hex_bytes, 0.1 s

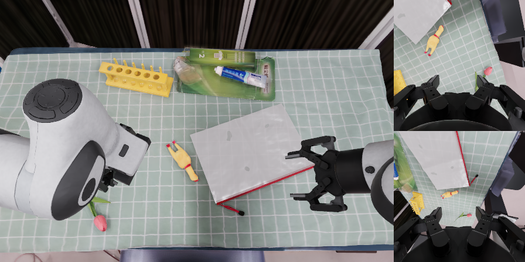R 203 561 119, -55 82 11, 7 18 -98, 70. L -177 622 157, 0 100 0, -39 0 -92, 78. Camera 845, 0 93 36, 100 0 0

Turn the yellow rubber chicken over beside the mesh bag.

7EB7BC84082F7357B23C283B79F87C7FE7FA85C139
